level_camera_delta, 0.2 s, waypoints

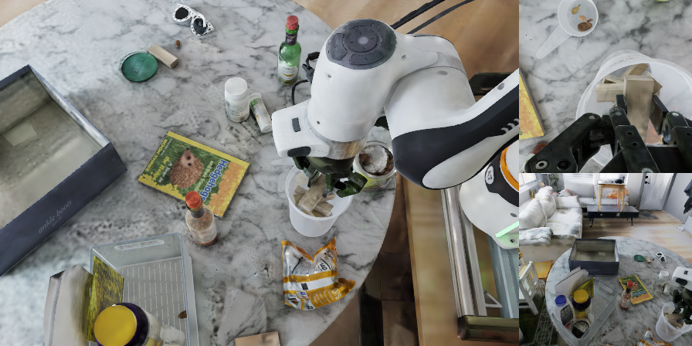R 102 690 322, 0 100 0, 79 0 -61, 25. Camera 816, 0 89 45, 100 0 0

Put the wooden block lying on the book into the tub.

R501495501500500499540
